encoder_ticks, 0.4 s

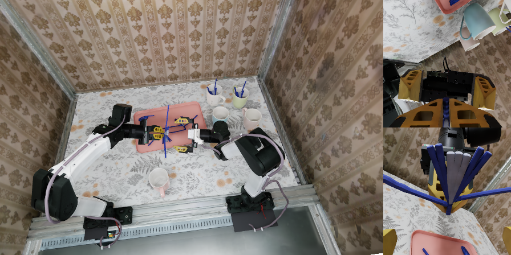R joints 25 96 29 77 -56 -25, 261 -15 204, 11 99 9, 83 -14 55, 92. L joints -28 80 59 -26 46 -111, 269 46 208, 12 -86 -50, 89 -14 44, 3. Camera -192 -49 961, 54 -4 -84, -10 -100 -2
2331,3137,2376,2924,1410,1763,92,1728,2956,2721,1756,2576,782,3

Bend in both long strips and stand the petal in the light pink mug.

2358,3140,2408,2896,1438,1759,93,1737,2908,2682,1813,2600,745,0
